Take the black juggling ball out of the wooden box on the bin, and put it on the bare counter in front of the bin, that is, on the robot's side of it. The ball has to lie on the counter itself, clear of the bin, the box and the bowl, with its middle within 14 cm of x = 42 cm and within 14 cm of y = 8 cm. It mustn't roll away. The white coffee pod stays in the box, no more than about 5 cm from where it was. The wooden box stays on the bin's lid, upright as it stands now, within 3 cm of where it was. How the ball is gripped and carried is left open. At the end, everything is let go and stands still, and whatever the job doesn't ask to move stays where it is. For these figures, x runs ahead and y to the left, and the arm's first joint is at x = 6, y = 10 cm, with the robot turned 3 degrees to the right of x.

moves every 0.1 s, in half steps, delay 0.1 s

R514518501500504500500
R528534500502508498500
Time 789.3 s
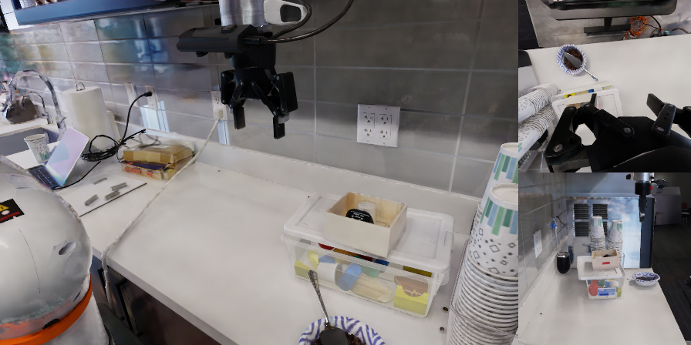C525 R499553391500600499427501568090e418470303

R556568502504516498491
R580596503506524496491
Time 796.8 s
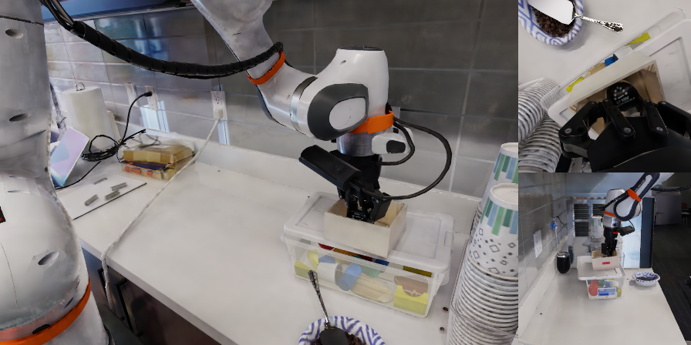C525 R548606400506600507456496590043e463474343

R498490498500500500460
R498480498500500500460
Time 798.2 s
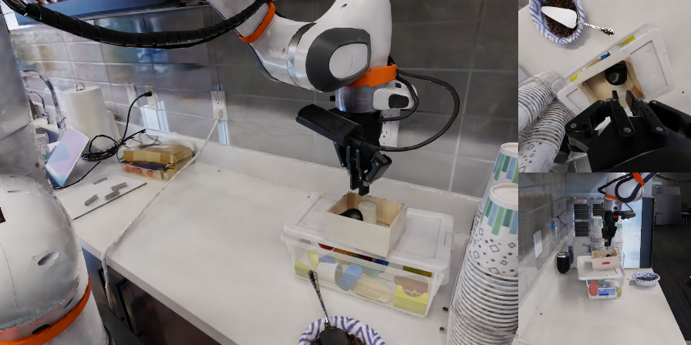C525 R547587401505599509455494589012e454470336

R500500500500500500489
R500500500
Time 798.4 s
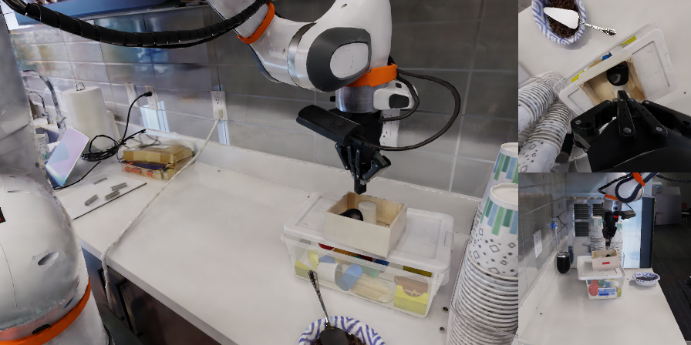C525 R547587401505600508455495589001e454470336

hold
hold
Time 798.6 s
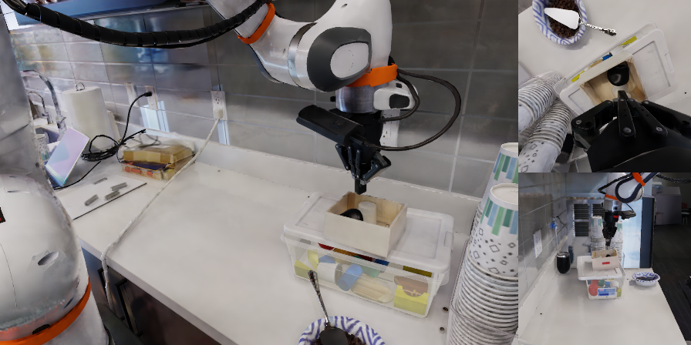C525 R547587401505600508455495589000e454470336

R500504500501492508537
R500508500501484516537
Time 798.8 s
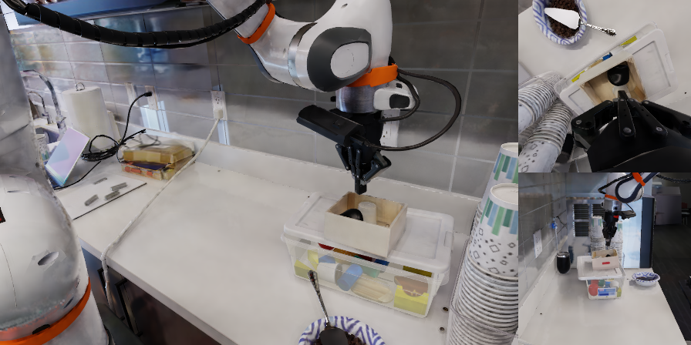C525 R547587400505600508455495589002e454470336

R502512500502478524540
R508516503504476526540
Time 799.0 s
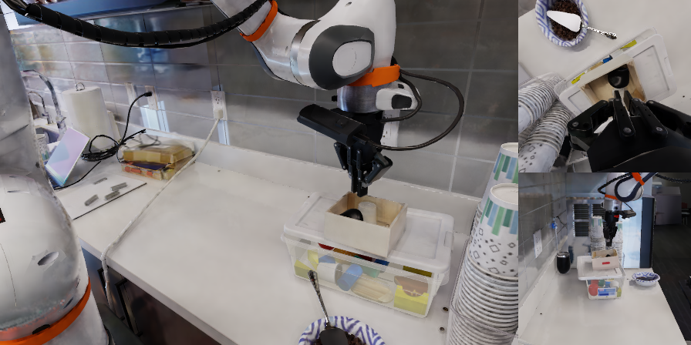C525 R546587399501600508452494587018e455470336

R512520503506476528540
R512522505506474528534
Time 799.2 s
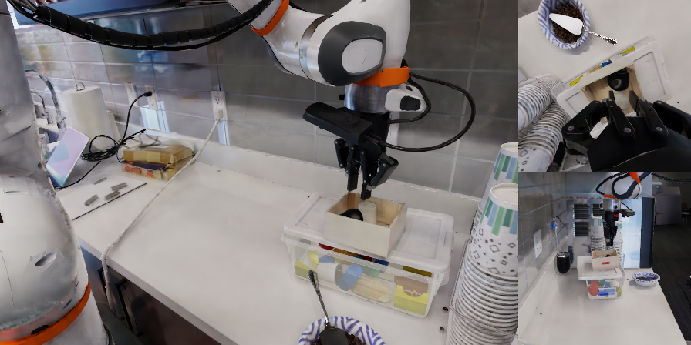C525 R546587399494599508448490585037e457471337

R512524507506474528524
R511522509506474528514
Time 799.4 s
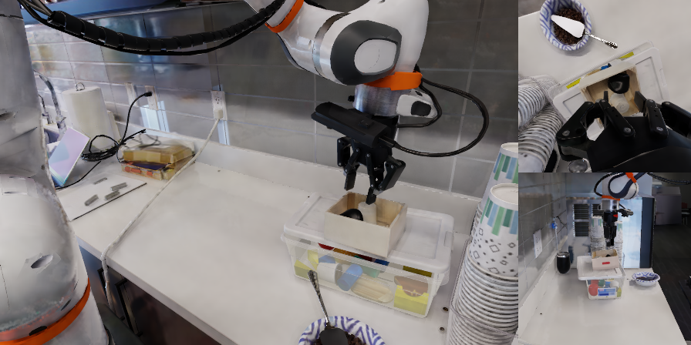C525 R546588398486599508444486581057e460472339

R511518513505482520505
R513514515505488512500
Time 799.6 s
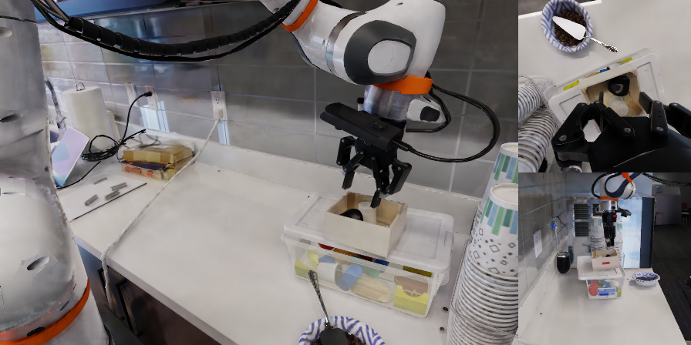C525 R546590397479598507440481578066e463474340

R509510515504494506500
R505506514504496504500
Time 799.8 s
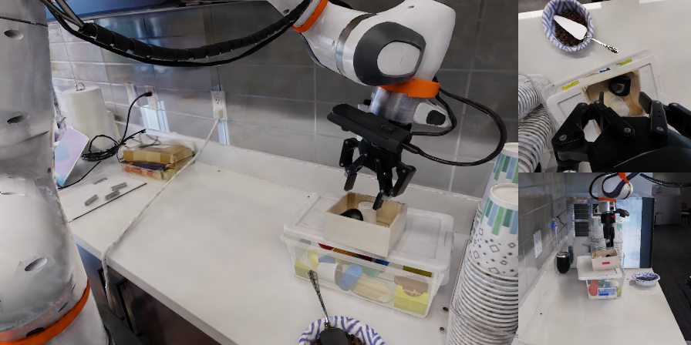C525 R547591397476597507439480576066e466475342

R503502512504498502500
R503502512
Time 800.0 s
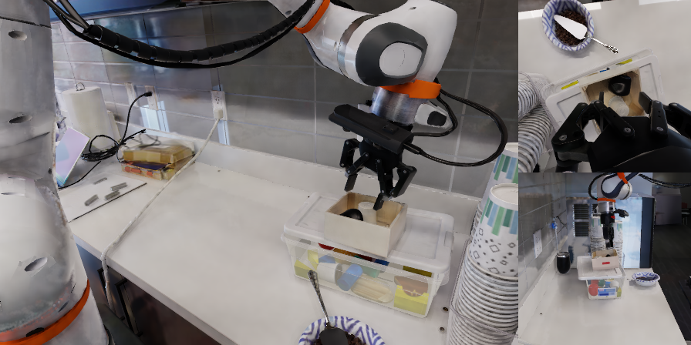C525 R547591398476597506438480576066e466475342

R503502510
R502504506
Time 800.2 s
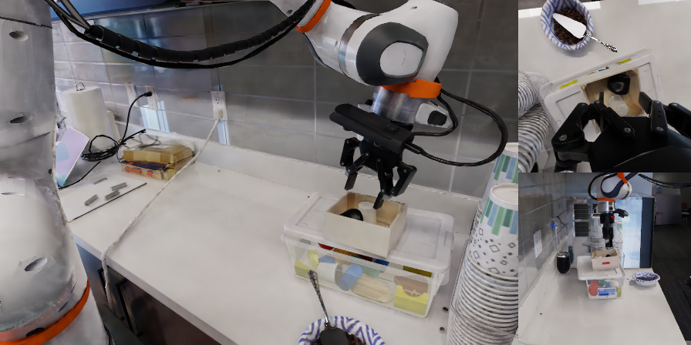C525 R547591398475597507438479576066e466475342

R500504504
hold
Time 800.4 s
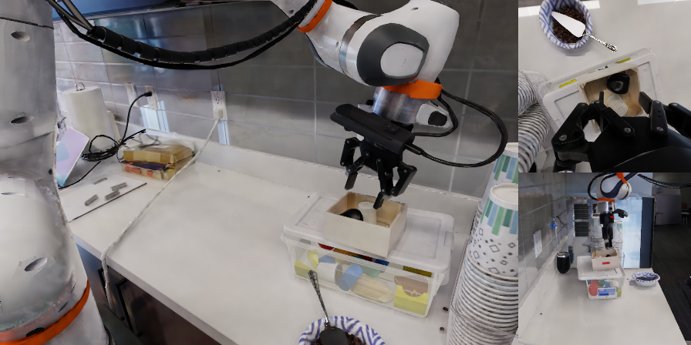C525 R547591399475597508438478575066e467476343

hold
hold
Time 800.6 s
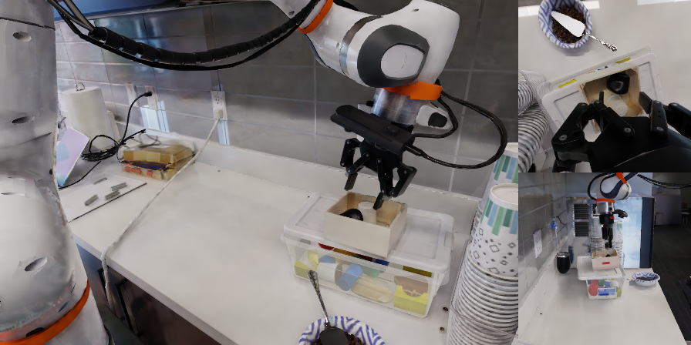C525 R547591399475596508438478575066e467476343

hold
R496514500500498500500
R490530501500496500500
R486548501500494500500
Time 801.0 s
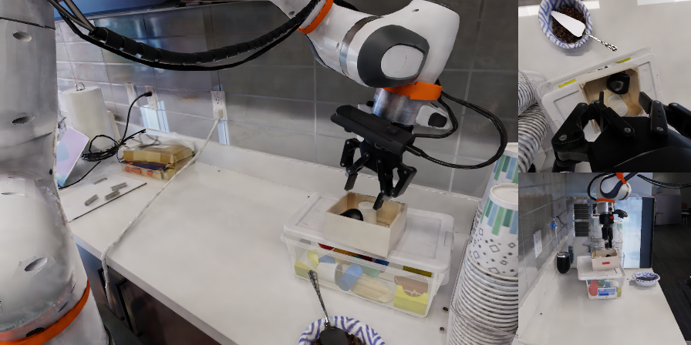C525 R547592399475596508438478575066e467476343

R484560503500494500500
R486564503
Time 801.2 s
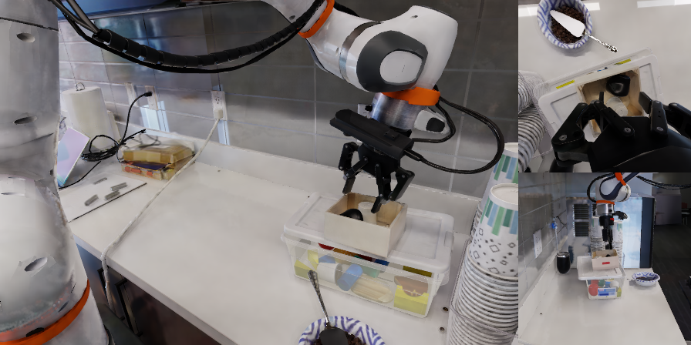C525 R546594399473596507437477574066e468477344

R486562501
R488554501
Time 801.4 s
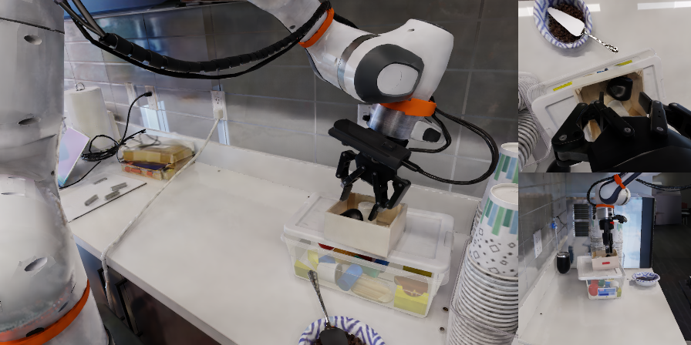C525 R545599400473596506436477573066e469478345

R488546501
R490536501
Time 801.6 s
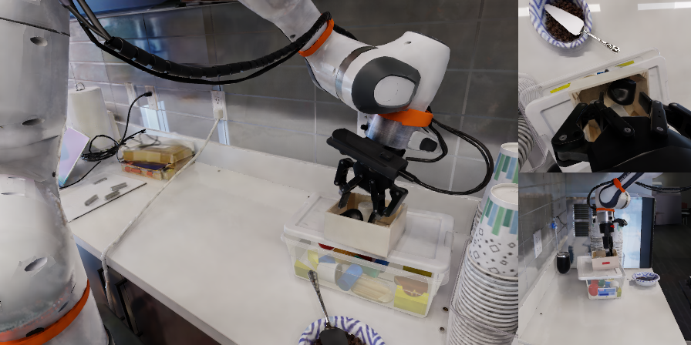C525 R544603400472596506436477573066e471478346

R492532501
R492526501
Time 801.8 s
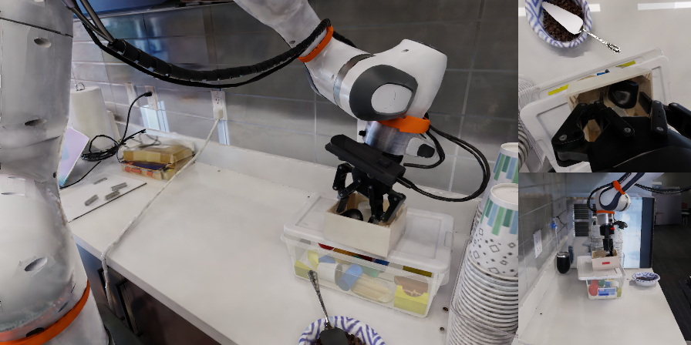C525 R543605400472596506436477573066e471479347

R494522500
R494516500
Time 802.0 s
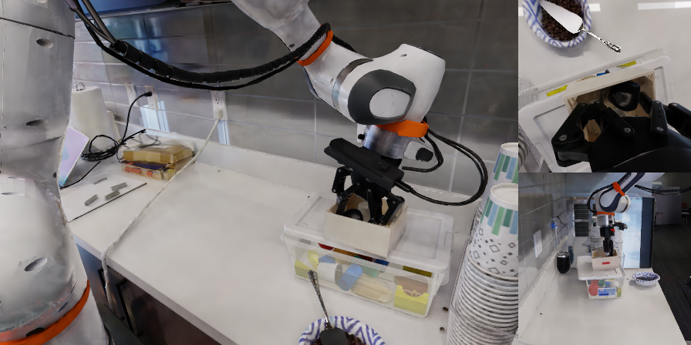C525 R543607400472596506436477573066e472479347

R496510500
R496508500
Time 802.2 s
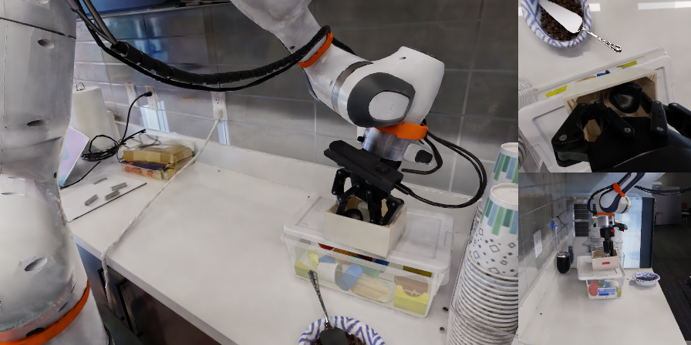C525 R543608400472596506436477573066e472480347

R496506500
R496506500
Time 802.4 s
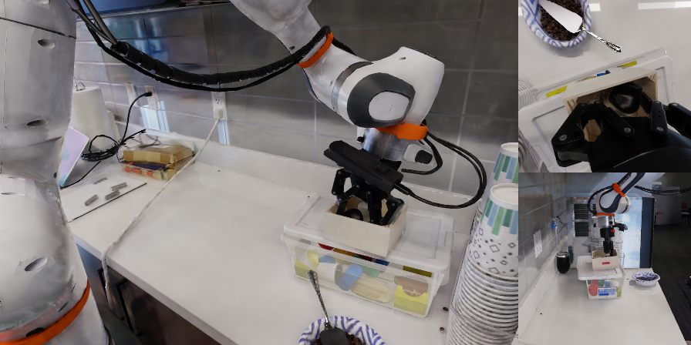C525 R543608400473596506436477573066e472480347

R496506500
R494502500
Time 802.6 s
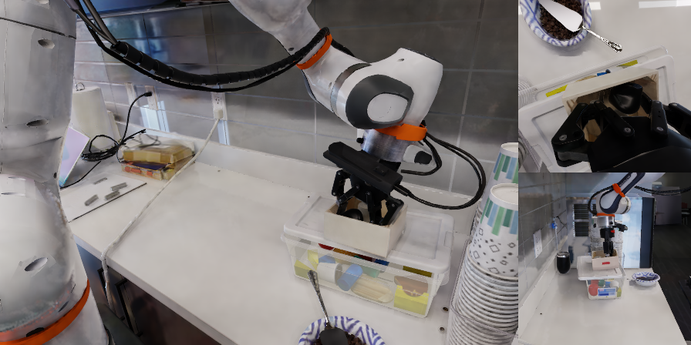C525 R543608400473596507436477573066e472480347

R494502498
R494500498
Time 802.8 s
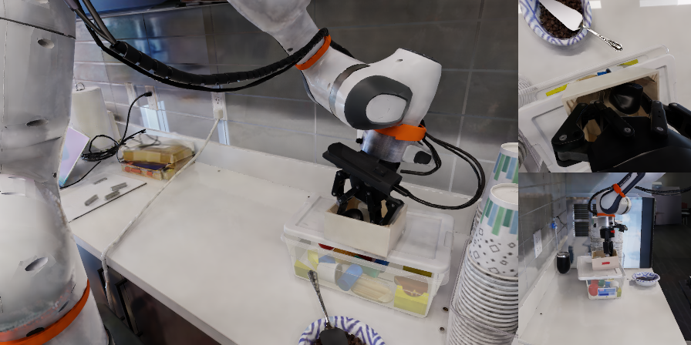C525 R543608400474596507436478573066e472479347

R492500497
R494500498
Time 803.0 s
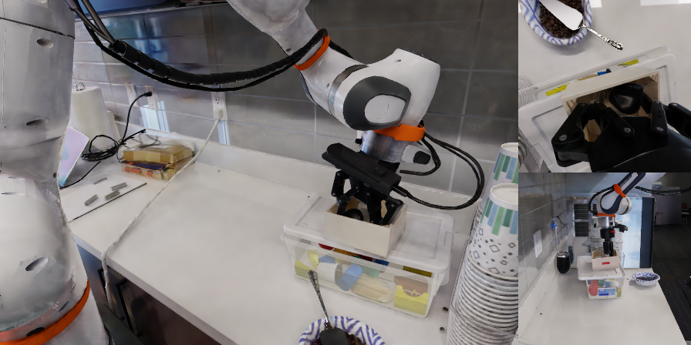C525 R543608400475597507436478573066e471479347

R494500498
R496500498
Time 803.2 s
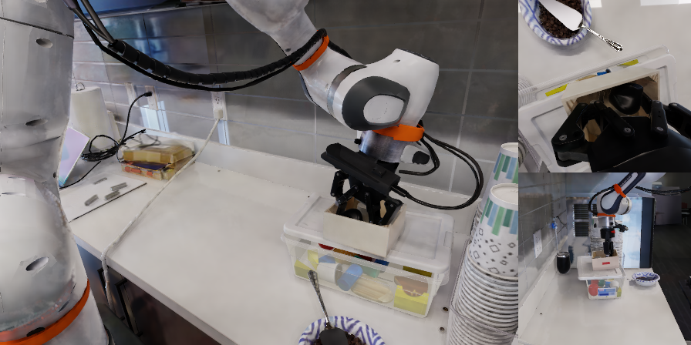C525 R543609400475597507435478573066e471479347

hold
hold
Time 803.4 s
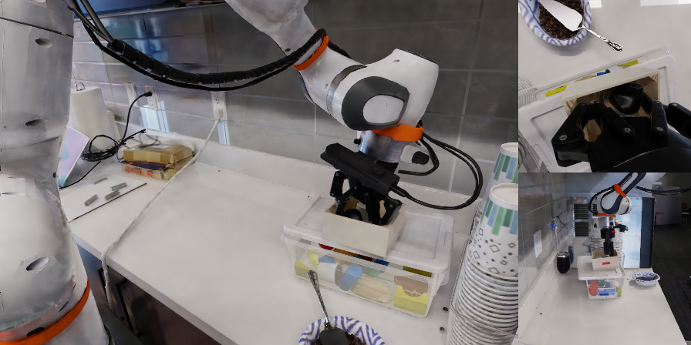C525 R543609400475596507435478573066e471479347

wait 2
R500500498500500500460
R500500498500500500460
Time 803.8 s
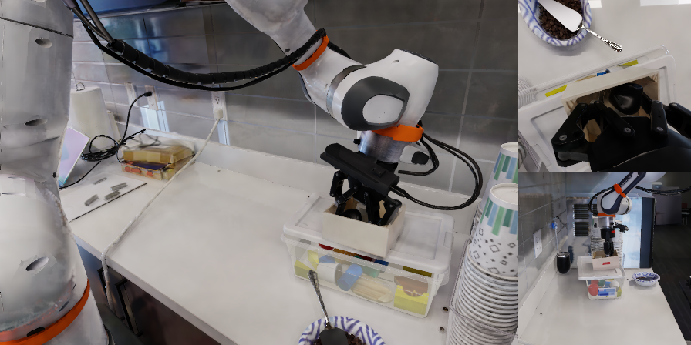C525 R543609400475596507436478573064e471479347

R500498498500500500460
R506494500500500498460
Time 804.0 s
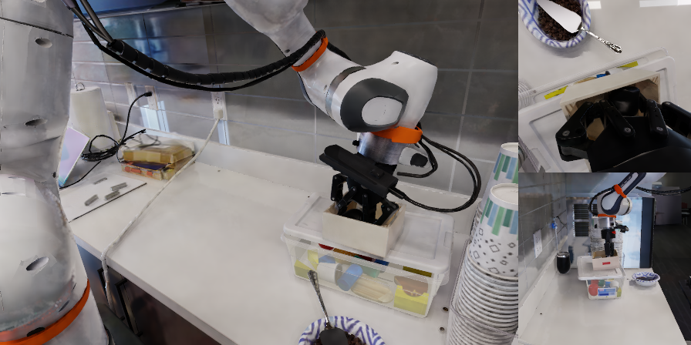C525 R542609400474596507436477573048e471479347

R506494500500500498460
R500500500500500500460
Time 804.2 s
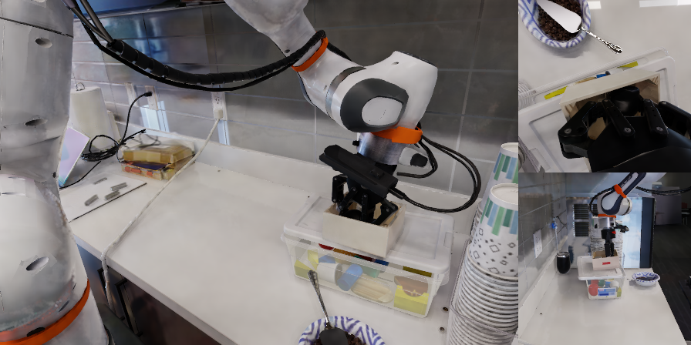C525 R542609400474596507436477573044e471479347

R500500500500500500460
hold
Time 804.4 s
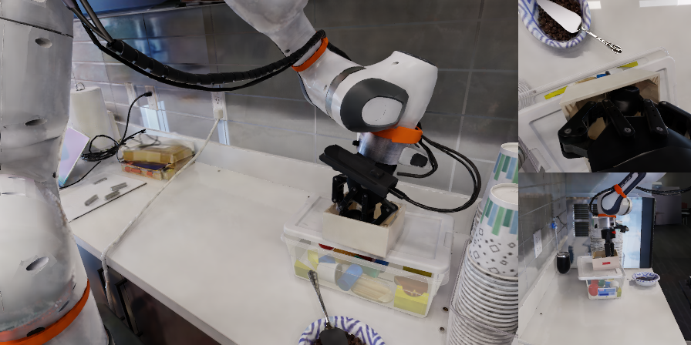C525 R542609400474596507436477573044e471479347

hold
R502490500
R504480500
R506456500
R508434501
R508410501
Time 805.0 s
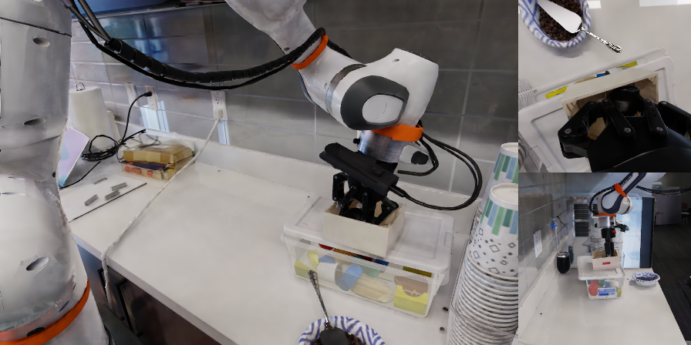C525 R542607400474596507436477573044e470478346

R508392499
R506400498
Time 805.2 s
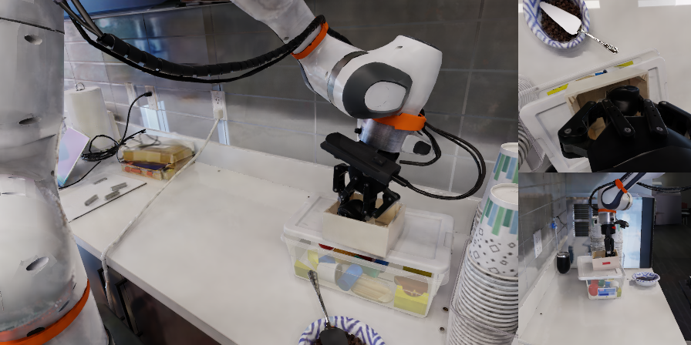C525 R542601400474596508436476573044e468477345

R504414494
R504446494494502500490
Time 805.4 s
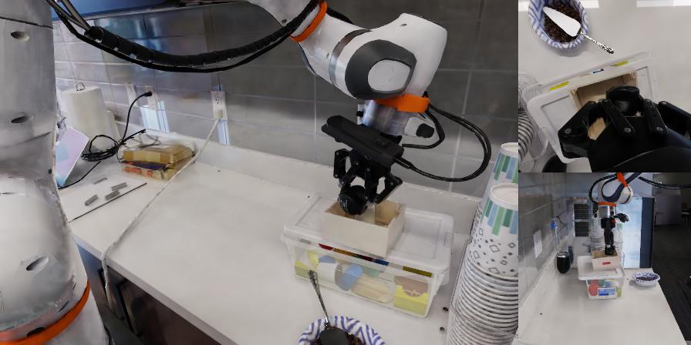C525 R542594401474596510435475572044e466475342

R504472494492502499490
R506490494492502499490
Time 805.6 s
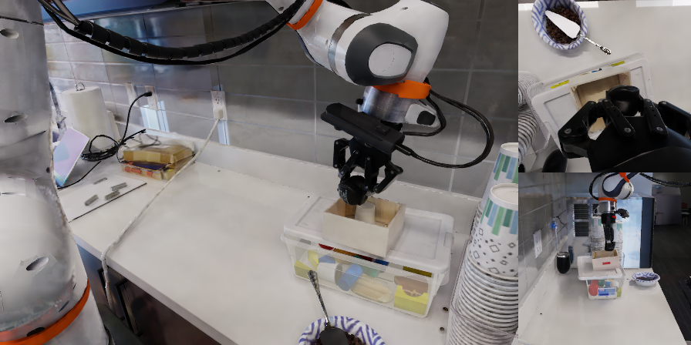C525 R542589401474596510435475572044e464474341

R506498494492502499490
R508498495492502499490
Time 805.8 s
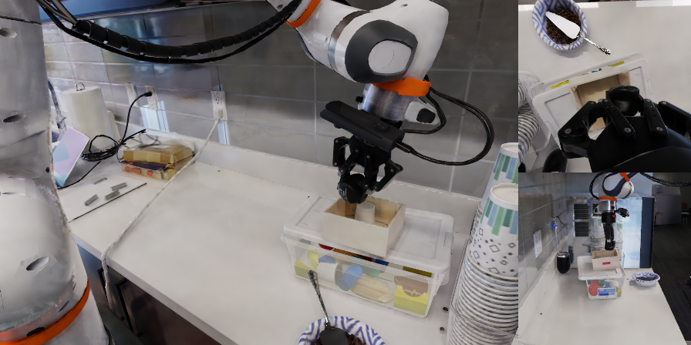C525 R542589401474596510435475572044e464474341

R508498495492502499490
R508498497494502500490
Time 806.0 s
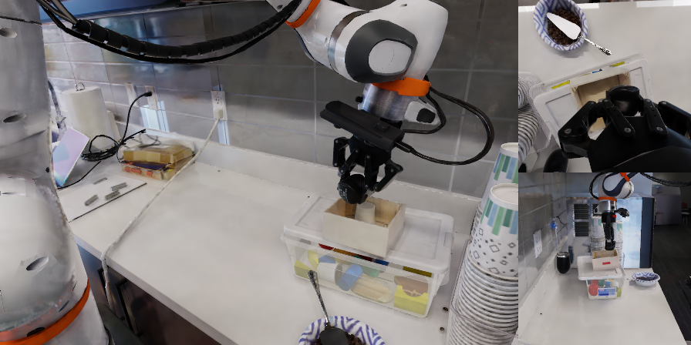C525 R542589400474596509435476573044e464474341

R508498501
R506500502
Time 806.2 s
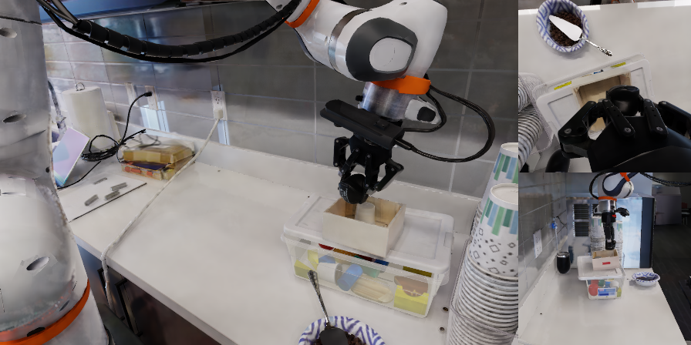C525 R542588400474596507436477573044e464474341

R504502502
R504504502
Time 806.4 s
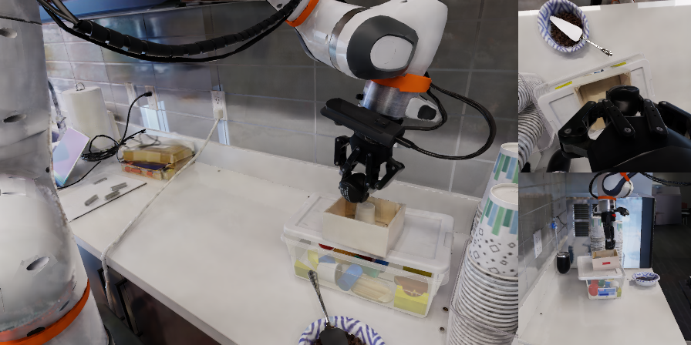C525 R543588400475596507436478574044e464474341

R502504502
hold
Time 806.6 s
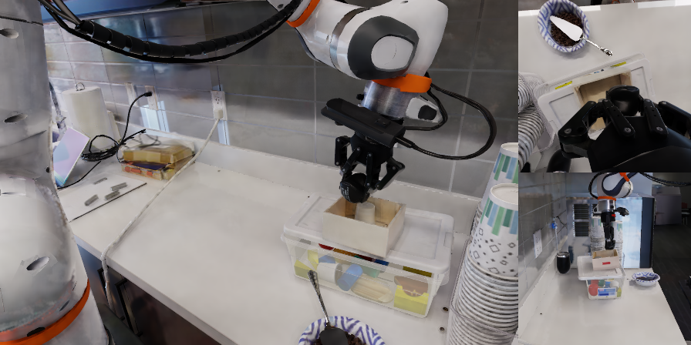C525 R543588400474596507436478574044e464474341

hold
hold
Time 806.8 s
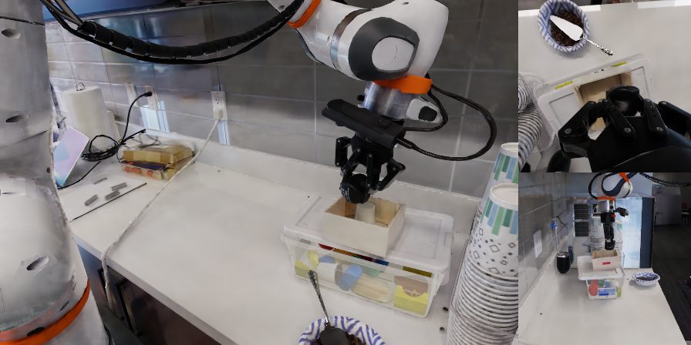C525 R543589400474596507436478574044e464474342

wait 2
R476488494500498498490
R455476491498498494490
R405472482497498488490
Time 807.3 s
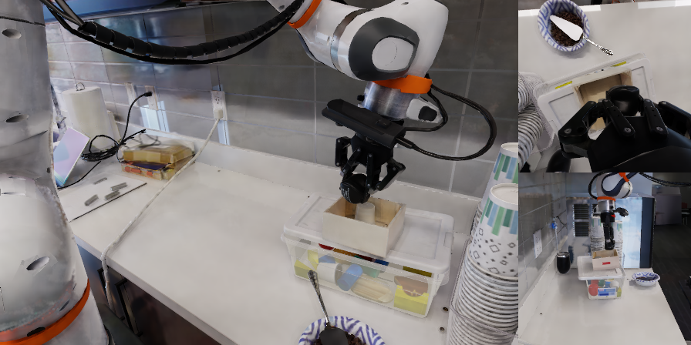C525 R543589400474596506436478573044e464474341

R360470470497500484490
R330496462497500478490
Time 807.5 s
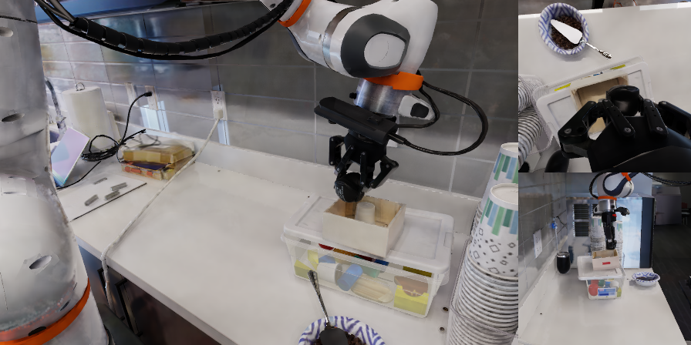C525 R538587400475597504435480573044e460472340

R317522456500500474490
R325564452500500472490
